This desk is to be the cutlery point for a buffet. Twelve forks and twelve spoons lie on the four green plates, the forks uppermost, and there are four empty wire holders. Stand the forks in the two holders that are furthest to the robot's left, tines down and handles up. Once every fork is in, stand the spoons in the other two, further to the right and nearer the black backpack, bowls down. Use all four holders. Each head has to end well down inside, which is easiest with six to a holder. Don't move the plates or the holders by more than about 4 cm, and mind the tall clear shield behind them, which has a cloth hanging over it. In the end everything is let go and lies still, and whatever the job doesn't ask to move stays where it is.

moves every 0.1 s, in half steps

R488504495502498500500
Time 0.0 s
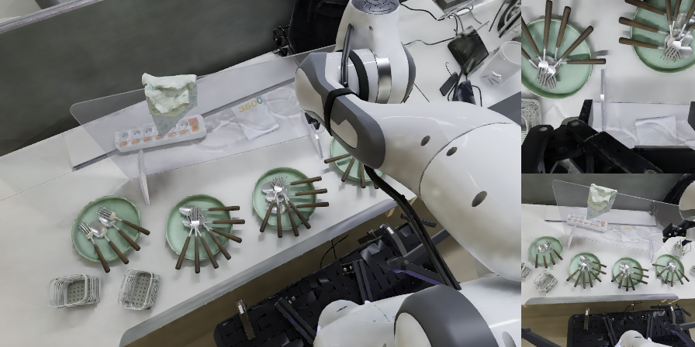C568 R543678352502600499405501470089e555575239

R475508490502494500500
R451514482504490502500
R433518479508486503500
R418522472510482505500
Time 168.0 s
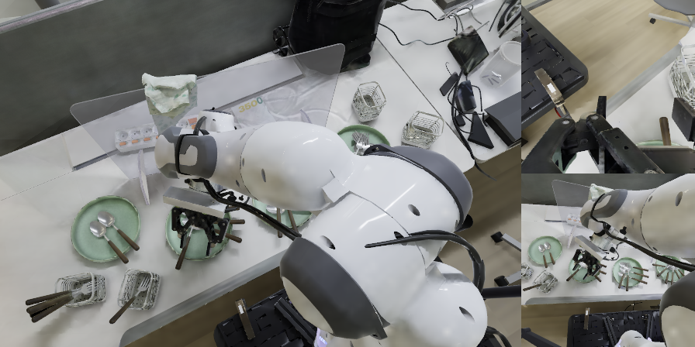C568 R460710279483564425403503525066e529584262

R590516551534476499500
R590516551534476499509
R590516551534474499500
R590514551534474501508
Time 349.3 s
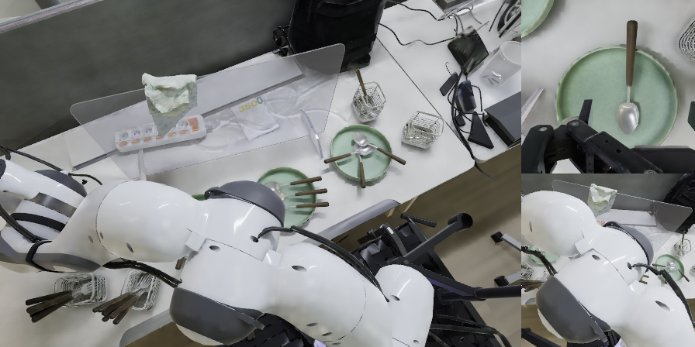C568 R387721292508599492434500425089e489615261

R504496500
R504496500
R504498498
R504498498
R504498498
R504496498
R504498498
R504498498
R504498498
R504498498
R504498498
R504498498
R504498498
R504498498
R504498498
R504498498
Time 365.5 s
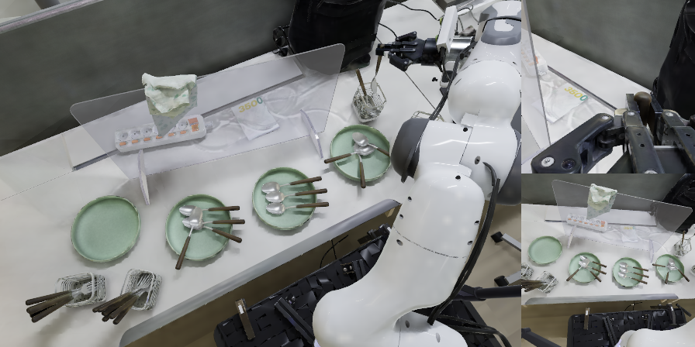C568 R583688421412530535537501593015e582625303

R505508516
R503504508
R502498504
R500496500
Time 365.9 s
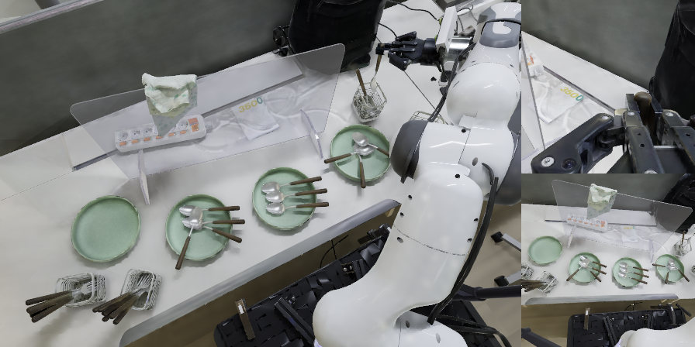C568 R584689423412530536538501592015e583627304

R498494498
R498496498
R498498496
R498498496
R498498496
R498498496
R498500496
R498500496
R498500496
R498500496
R498500496
R498500496
R498498496
R498498496
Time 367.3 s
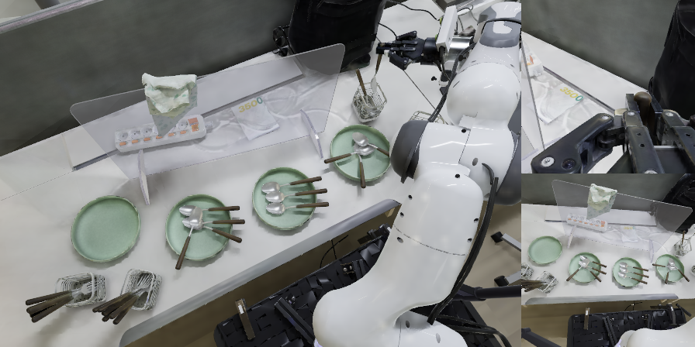C568 R584689423412530536538501592015e583627304

R498498498
R498498498
hold
hold
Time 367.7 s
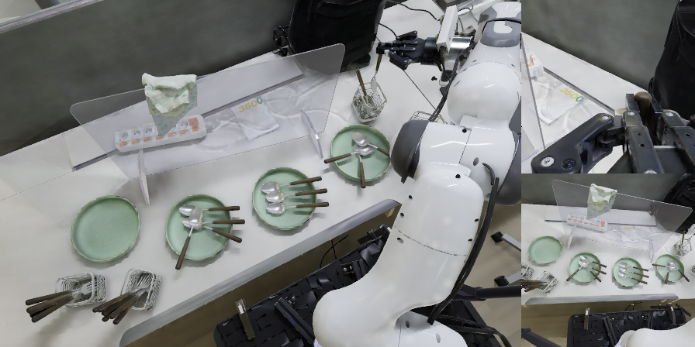C568 R584688423412529537539501592015e583627304

hold
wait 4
R502518498
R504534494
R506554494
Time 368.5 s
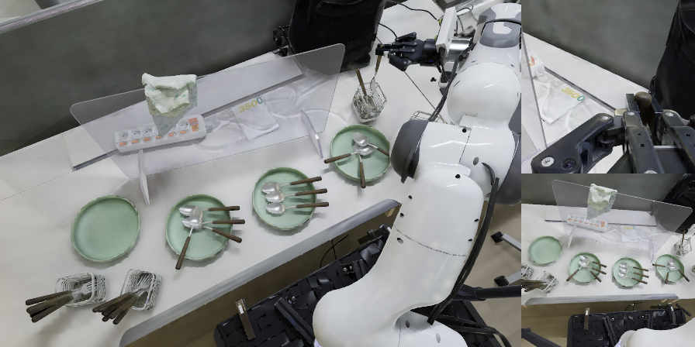C568 R583690422412530536539502592015e582627304

R510570497
R512580499
R514580501
R514568503
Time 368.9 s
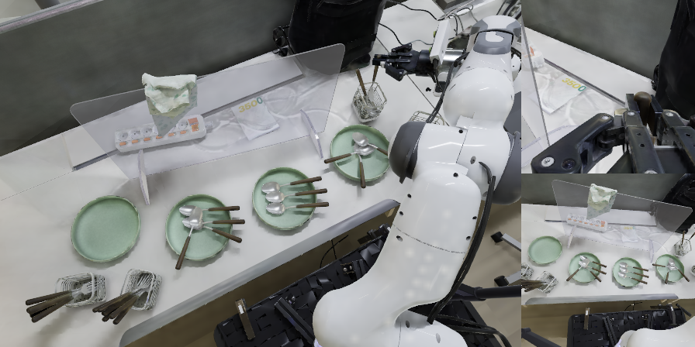C568 R584698421412530536539503592015e583629305

R516554505
R516544507
R515536511506500498490
R515532511506500498490
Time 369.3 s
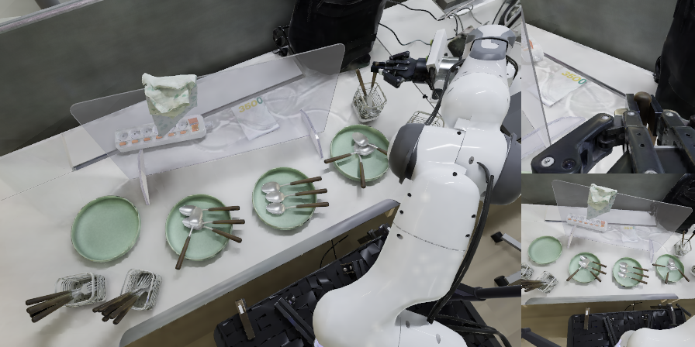C568 R584705420412531537539503592015e584632305

R515528513506498498490
R513526513506498500490
R513528513506498500490
R515530513
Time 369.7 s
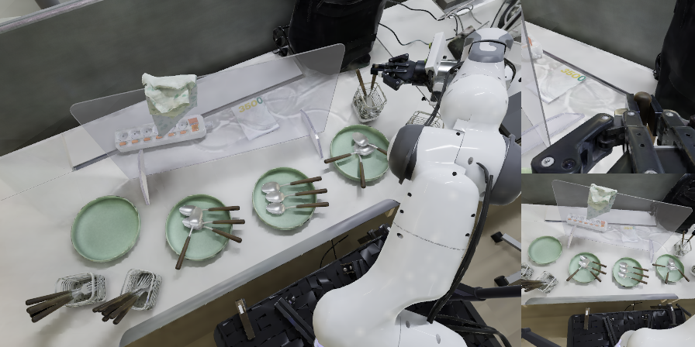C568 R585707419412530537539503592015e584633306

R513524513
R513520513
R511514515506498500490
R511510515
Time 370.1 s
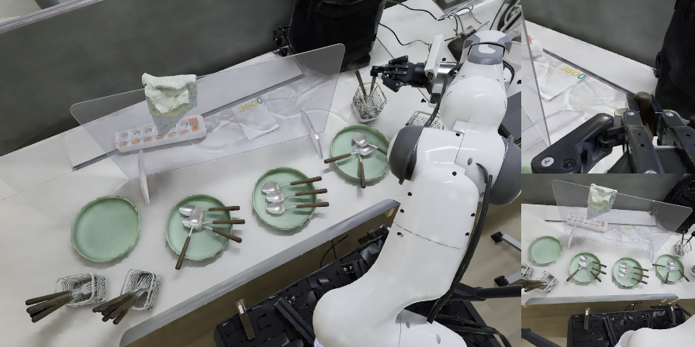C568 R585709419412530537539503592015e585635306

R511510515
R511510513
R509510513
R505502512
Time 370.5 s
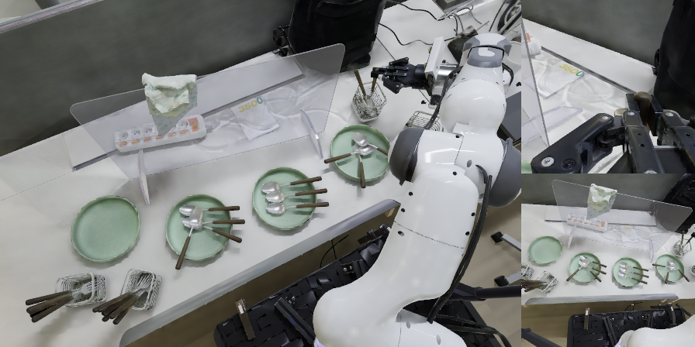C568 R587711420412530537539502592015e586637306

R501492512
R497486508
R496486504
R496488500
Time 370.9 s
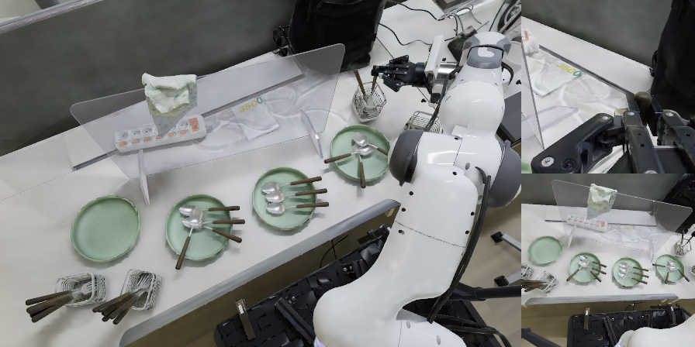C568 R587711421412530537538500592015e587639306

R498494498
R498498496
R500498496
R500500496
R500500496
R500500496
R500500496
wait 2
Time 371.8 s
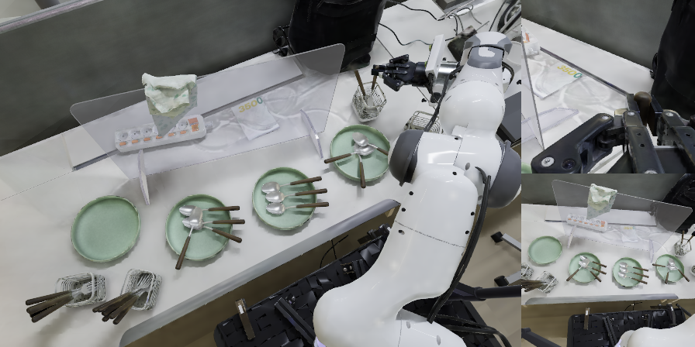C568 R587710421412529536538500592015e587639306

hold
hold
hold
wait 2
R498498500500500498515
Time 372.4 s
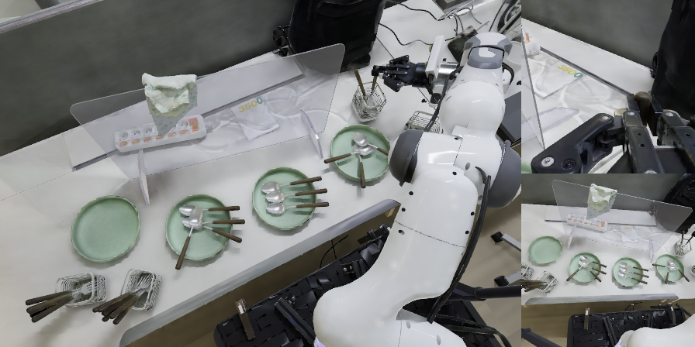C568 R587710421412529537538500592015e587639306

R498498500500500498515
R498498500500500498515
R500498500500500498506
hold
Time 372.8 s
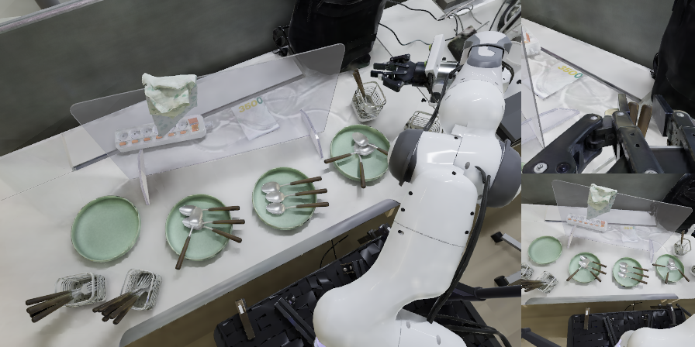C568 R586710421412529536538500592030e586639306

hold
R502504500
R502504500
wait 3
R508492497
R517482493
R522462480498498498500
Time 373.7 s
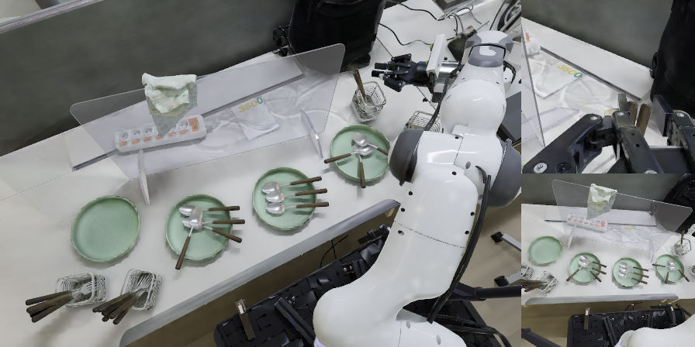C568 R587709421412530537539500592030e586637306

R523444466498496496500
R503448440495490492500
R480456418493486489500
R463470409493484487500
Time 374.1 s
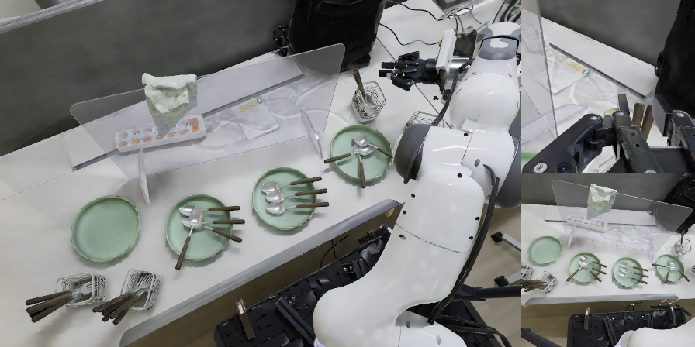C568 R590703416412534534536500593030e586631304

R445486406493482485506
R435498403493480483506
R433506407495480484500
R433510409495482482504
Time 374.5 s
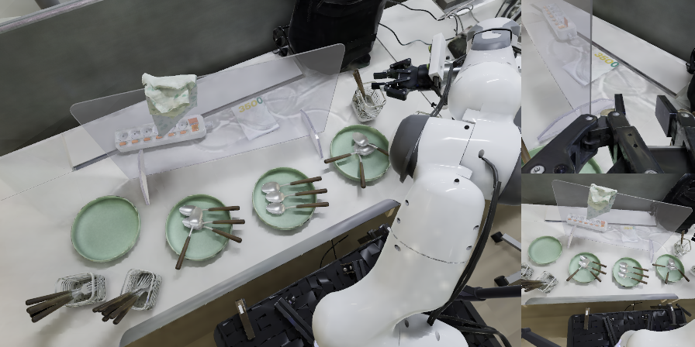C568 R581702402412543523526501597036e578618301

R436512413498482480500
R438512415498482480500
R438512417500482478505
R438512417500482478505
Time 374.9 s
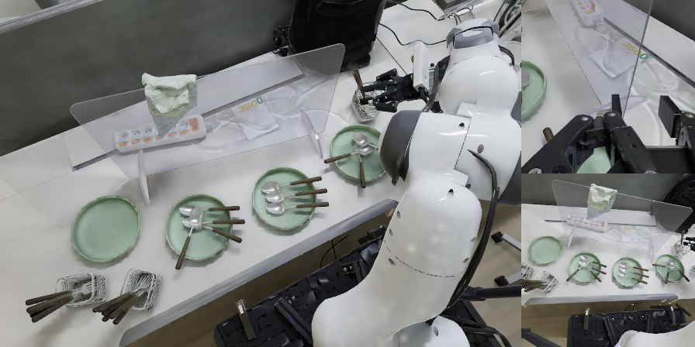C568 R571705391415551513516502599044e570608297

R440512421500482478500
R440510421500482478504
R440508423502480476500
R441508425502480476500
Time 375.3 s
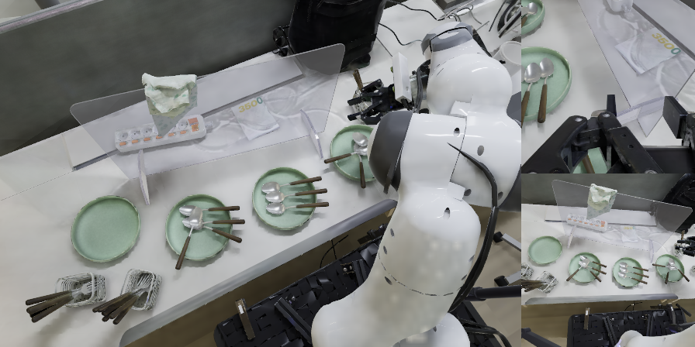C568 R563707381419559505508502600050e564601293

R439506427504478476505
R439506429504478476505
R441504431504478476500
R441504433504478476504
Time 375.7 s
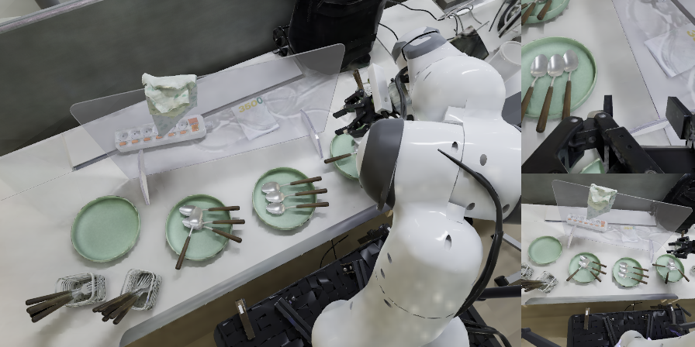C568 R551709369427568495496502600056e557593285

R441502433506478474500
R443502437508478477500
R440500439508478477505
R438500441508476477505
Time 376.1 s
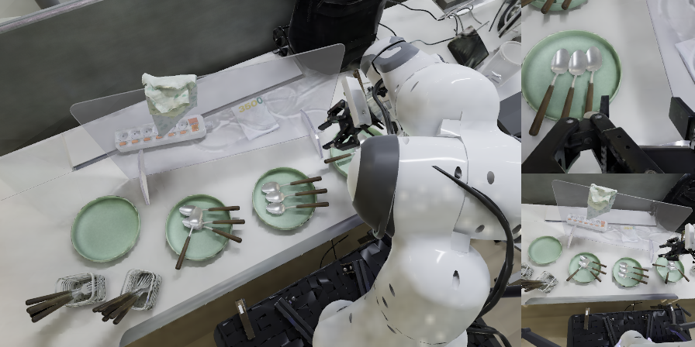C568 R541711358436576488484502599063e552587276

R438500445508478477500
R436498447510478475505
R434498449510478475505
R436496451508480475500
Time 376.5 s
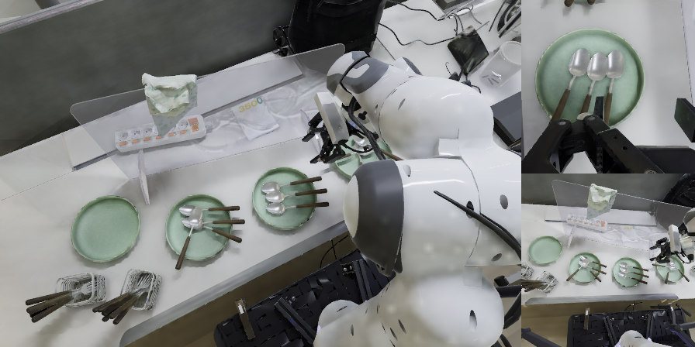C568 R530713348447583483470501595070e549583268

R433494453510480477504
R433494455510480477500
R435496459512480477500
R435496459512478477505
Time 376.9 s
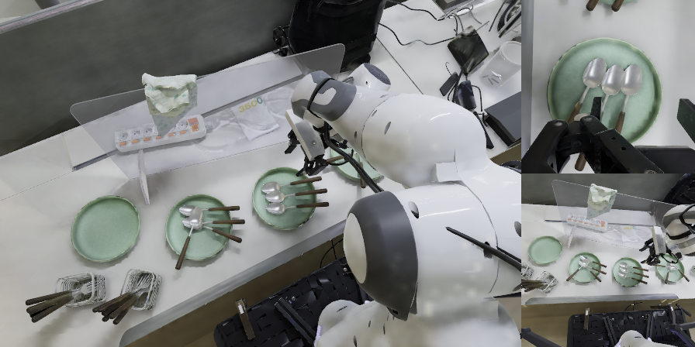C568 R521715340457588480460501591074e548580261

R433496461514478477505
R433494463514480479500
R430494465515480481504
R428494465515478481500
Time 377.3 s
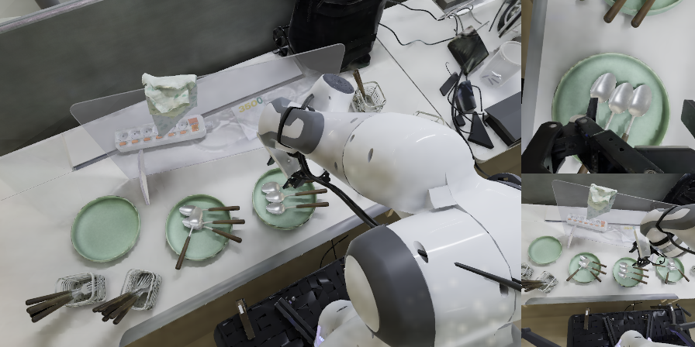C568 R509716330470593479446501584081e546578254

R430494467515478483500
R426494466515478483505
R424494466515478483505
R426496468515480485500
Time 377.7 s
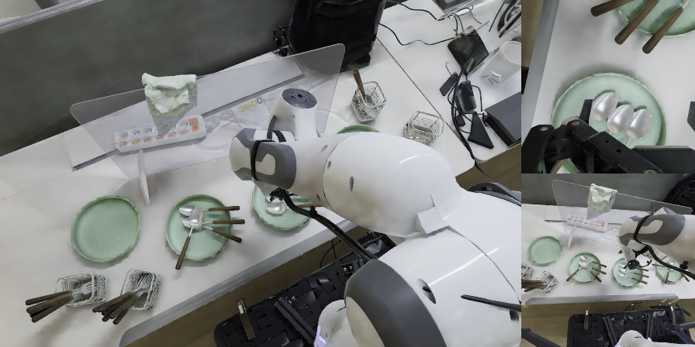C568 R498717321480596481435502576088e545577250

R422496468517478485500
R422496468517478487500
R422496468517478487500
R420494468517478489500
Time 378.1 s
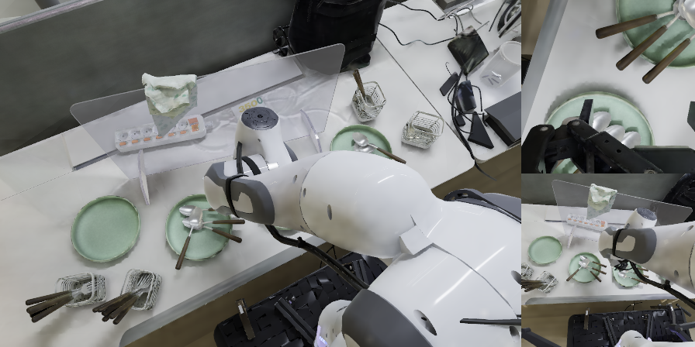C568 R487719313490598486425502566088e543577247

R416494468517478491500
R418494468517478491500
R414496467517478493500
R412498465517476493500
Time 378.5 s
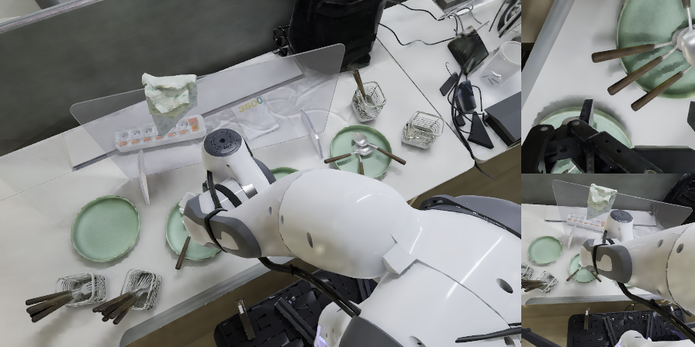C568 R477719305496600491416501554088e540577245

R412498467517476493500
R410502467517476493500
R406504467514476495500
R404506471514478495500
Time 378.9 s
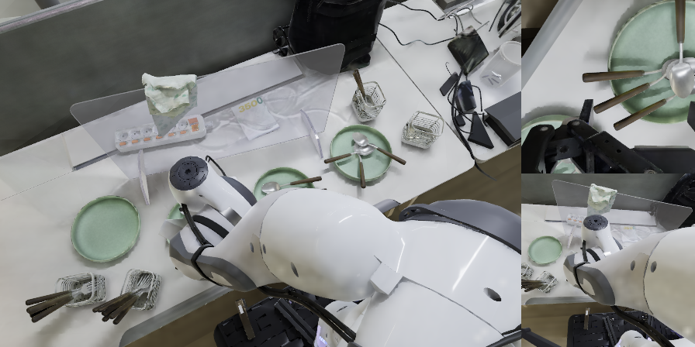C568 R467719296501600499409501541088e538577244

R400508472512478497500
R401508479512480497500
R407508483510484499500
R417508490508488499500
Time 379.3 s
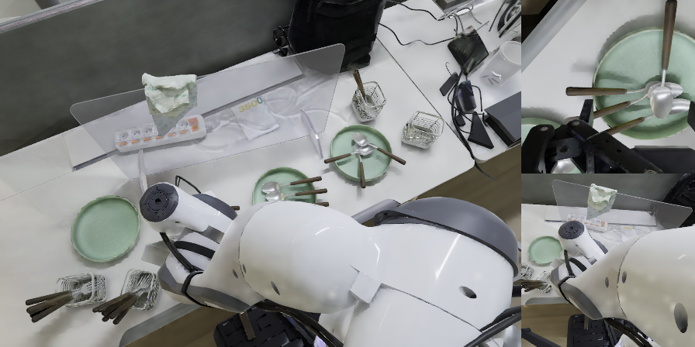C568 R458719290503600505404501529088e535578244

R428506497506492500500
R434506501506494500500
R440504503504494500500
R441504506
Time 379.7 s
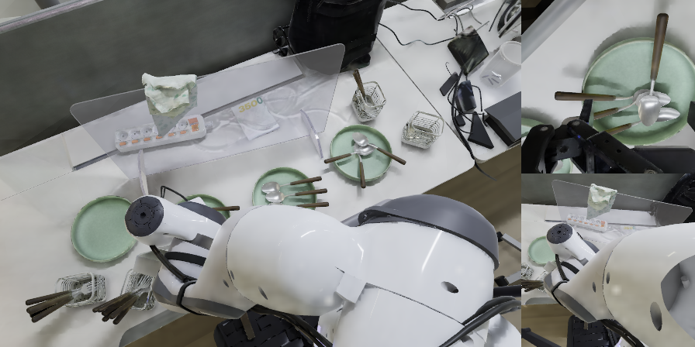C568 R453720287503600508403501524088e532579244

R443504506504498502500
R447504506504498500500
R449504506
R450502504504498502500
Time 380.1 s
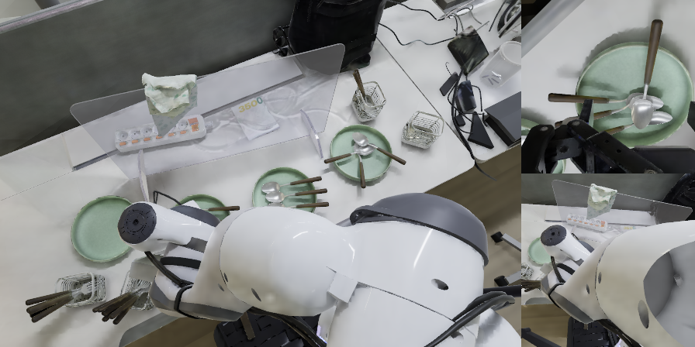C568 R451720285503600509402501521088e531579245

R451502506
R455502509
R459502513
R461502515
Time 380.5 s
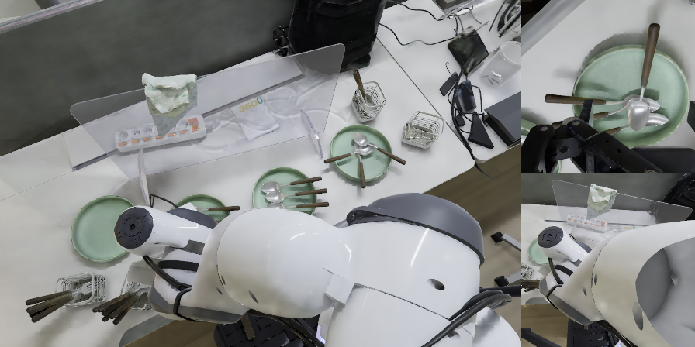C568 R450720285503599510402501519088e530579245

R463502515
R465502513
R475502510
R485500507
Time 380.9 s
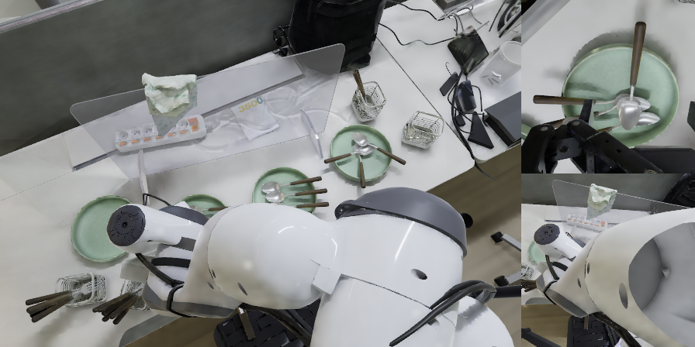C568 R445721286502599510402500521088e528580247

R496498506
R502496504
R506496502
R506496498
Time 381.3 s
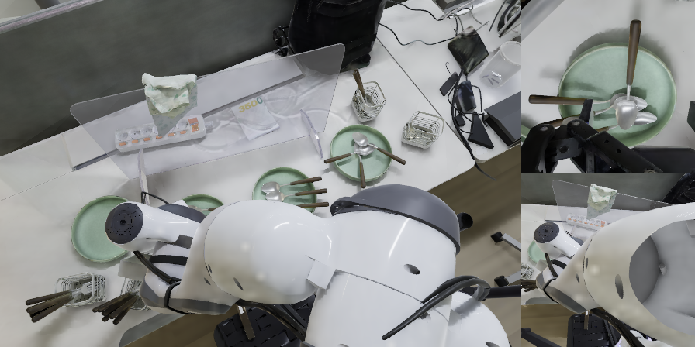C568 R444721287502599510402500521088e527581247

R506496498
R506496498
R506496498
R506496498
R506496498
R506496498
R506496498
R506496498
R506496498
R506498498
R504498498
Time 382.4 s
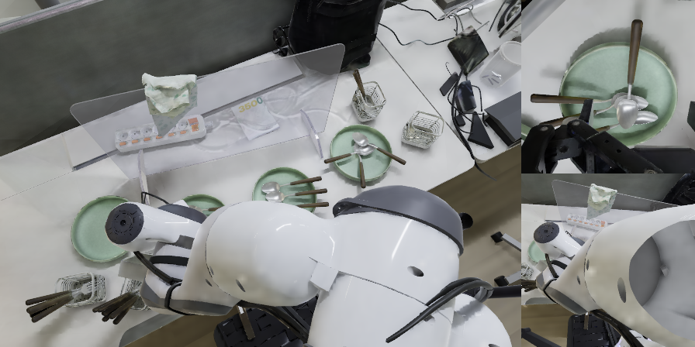C568 R445721287502599510402500521088e528581247

hold
hold
hold
hold
hold
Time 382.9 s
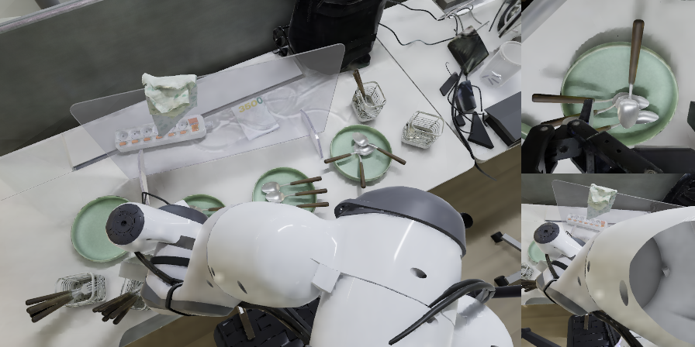C568 R445720286502599511402500521088e528580247

R495518490498500500460
R490534479498500500460
R482558469498500500460
R473578460500502500462
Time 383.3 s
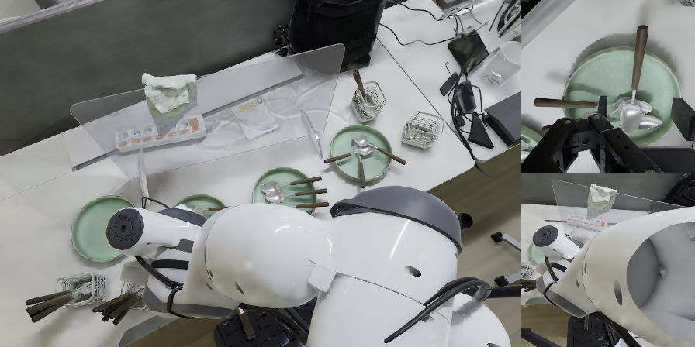C568 R446723284503599511402501520058e526581247

R465596455500502502473
R461604455498504502483
R466582469498504504493
R467578481
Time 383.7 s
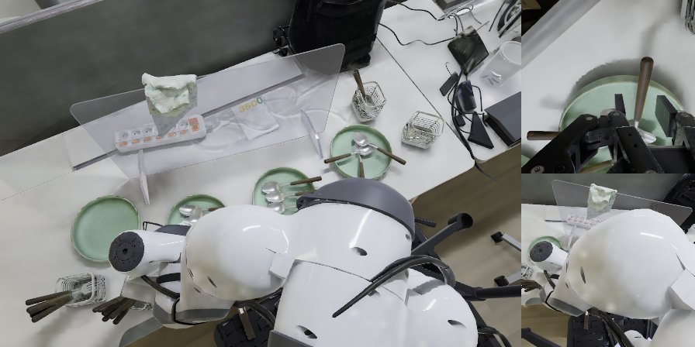C568 R444734277504599510402502521036e519585251

R467570491
R468568496
R470558496
R472554498
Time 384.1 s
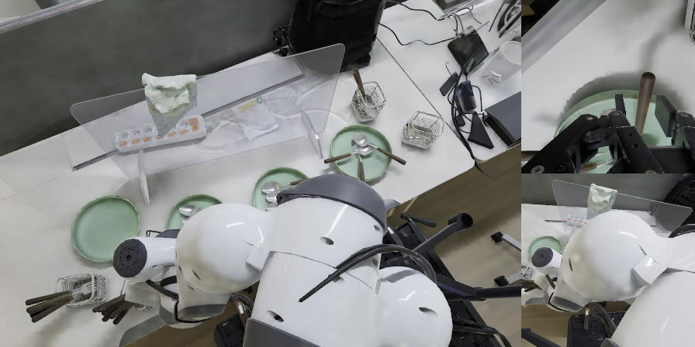C568 R443741275504599510402501521036e514588253

R474548502
R476546504
R476544504
R476540504
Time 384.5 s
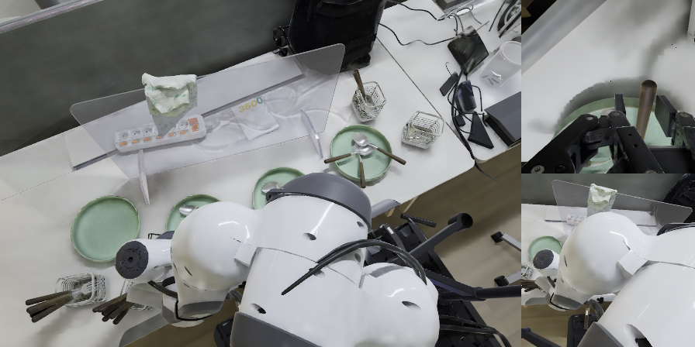C568 R442745275504599510402501521036e511590254

R478540504
R478538504
R480540504
R480534504
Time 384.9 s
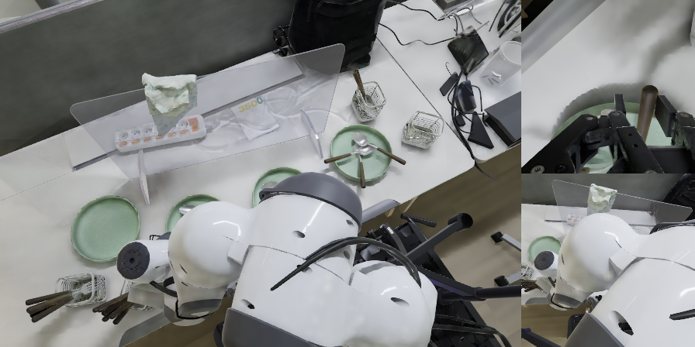C568 R442747275504599510402501521036e509592255

R480528504
R480524504
R480520504
R484518503
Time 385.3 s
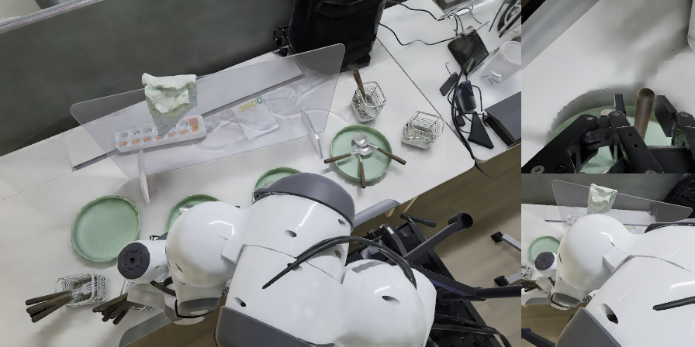C568 R441749275503599510402501522036e507593255

R490514501
R494508502
hold
hold
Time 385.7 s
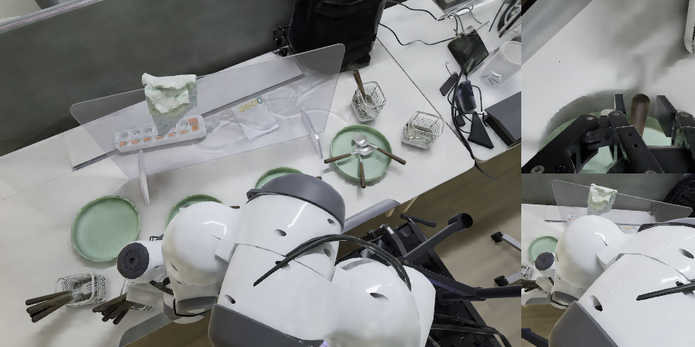C568 R439751275502599510402500522036e505595256

R502496500
R504496498
R504496498
R504496498
R504496498
R504496498
R504496498
R504496498
R504496498
R504496498
R504496498
R504496498
R502496500
R502496500
hold
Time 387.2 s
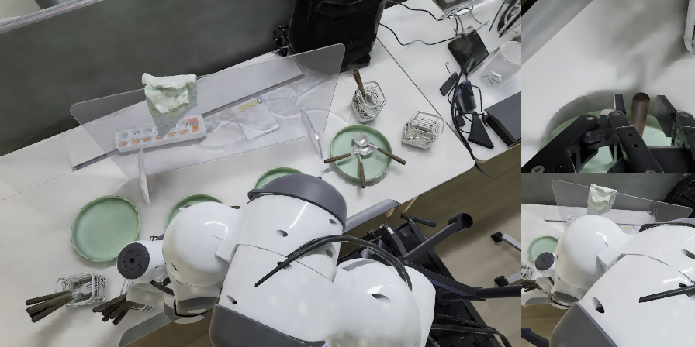C568 R440751275502599510402500522036e506595256

hold
hold
hold
hold
R500502500500500500464
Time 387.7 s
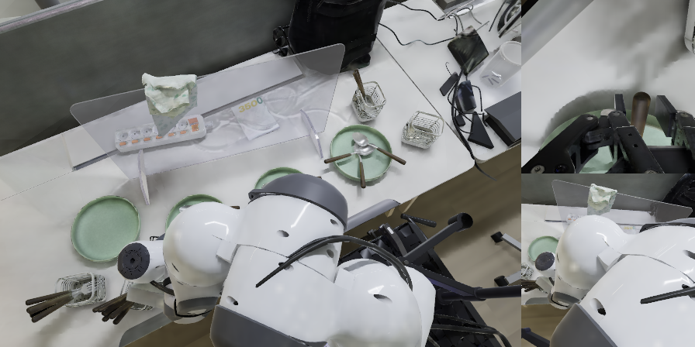C568 R440751275502599510402500522034e506595256

R500502500500500500464
R500502500500500500468
R500502500500500500478
R500502500500500500486
